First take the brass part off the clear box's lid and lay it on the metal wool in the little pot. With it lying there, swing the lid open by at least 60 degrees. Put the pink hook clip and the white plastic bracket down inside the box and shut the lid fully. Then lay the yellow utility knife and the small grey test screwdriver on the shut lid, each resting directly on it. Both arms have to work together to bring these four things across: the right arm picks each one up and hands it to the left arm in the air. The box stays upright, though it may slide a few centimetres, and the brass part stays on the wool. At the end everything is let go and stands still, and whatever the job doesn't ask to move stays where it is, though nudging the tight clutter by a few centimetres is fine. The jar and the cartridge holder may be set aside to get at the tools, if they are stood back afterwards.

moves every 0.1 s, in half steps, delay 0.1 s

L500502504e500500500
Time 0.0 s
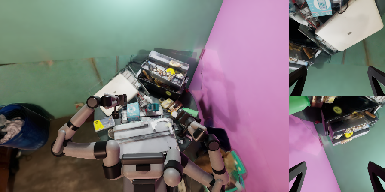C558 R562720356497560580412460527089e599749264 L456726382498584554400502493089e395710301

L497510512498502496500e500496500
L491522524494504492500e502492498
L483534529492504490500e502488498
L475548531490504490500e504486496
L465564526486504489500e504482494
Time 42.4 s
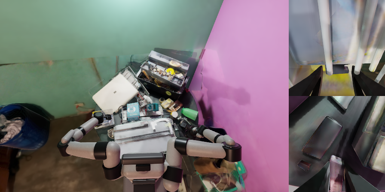C558 R585813352477597511556504583019e602694295 L402811372475596491531500405042e399716303

R502480498500500500494 L508464502
R504462496500500500504 L514430505
R510414496 L518390507
R510376494 L508372504
R504372502506490502500 L516368503502500500500
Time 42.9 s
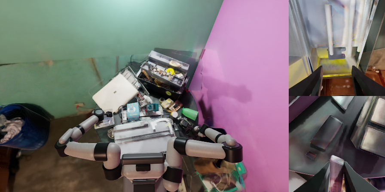C558 R587802351477597510555504583019e598686292 L406797373476597492529499404042e399710301

R488388503512478505500 L526372503504502500500
R470420499518456511500 L540394510513528487500
R466438500523440513500 L549414516523552475500
R464448502525436513500 L546428512527558473500
R460450504525436513500 L550434510525556475500
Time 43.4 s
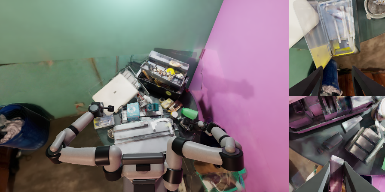C558 R581779353464592514521493597019e589672283 L418770377488599508503509400042e399696290

R454450506527434515500 L559434513525558473500
R452452508527434517500 L563434513527560473500
R450454508525434517500 L564442507527558473500
R449452512527432515500 L564446503525558473500
R448456510527432515500 L572452497525558473500
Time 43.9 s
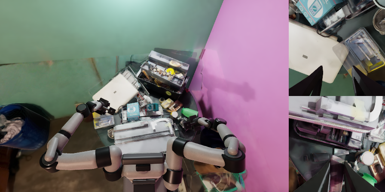C558 R569767355445583508465469588019e593676283 L436754380525593529455537419042e400690282

R446458510527432517500 L576458495525558471500
R439460511527432515500 L583466490523562471500
R435464511527432513500 L585468490523562473500
R405464518530436507500 L589470488523562473500
R381462525532442501500 L591468486525562471500
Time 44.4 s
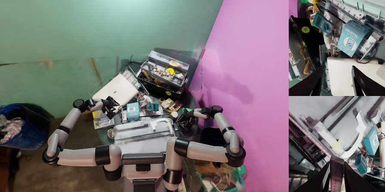C558 R557756357437577493430447548019e600687290 L454743378559577526435564459042e399693287

R361466522532440499500 L585476488525562471500
R357470526532440499500 L581484490523562471500
R351470527534440502500 L586512494513536483500
R347464529536438502500e428628643 L594536496502510494500
R355466528536438500500e400574640 L560524495
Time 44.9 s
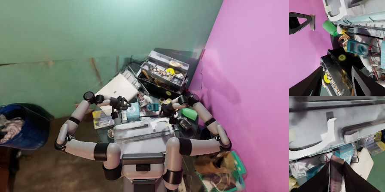C558 R527750364447583485417445491019e603717310 L475738376582557504443582506042e399708305

R359468520536436502500 L518508501
R390506507524462501500 L496502506
R416540496510488500500 L496502506
R458540490e481524511 L498502506
R484518491e498498502 L498502506
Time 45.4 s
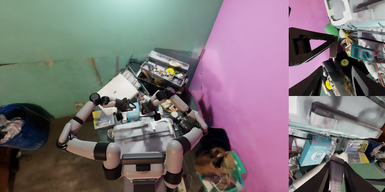C558 R496751369454587486427453450019e582731334 L483741374583556502444582507042e400711307

R498494498 L498502504
R504494502
hold
hold
hold
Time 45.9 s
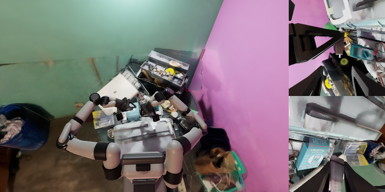C558 R495752368453587485428453450019e582731335 L483741375582557503443582507042e400711307

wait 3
L516512503500502500494
L532524507502502502494
L544530504500504500489
L546532498498504500492
L542526496
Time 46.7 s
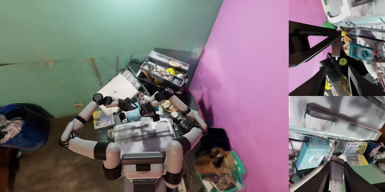C558 R495752368453587485428453450019e582731335 L487746377581558504442581507030e401714310

L538520494
L524512495
L512506495
L506500496
L506500496
